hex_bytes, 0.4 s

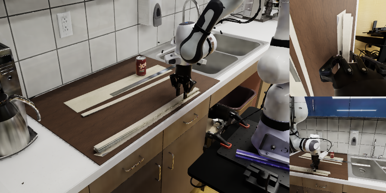R 175 657 1163, 0 100 0, 73 0 -68, 38. Camera 881, 0 50 87, 100 0 0

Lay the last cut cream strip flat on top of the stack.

8916DD6E48008008008E6
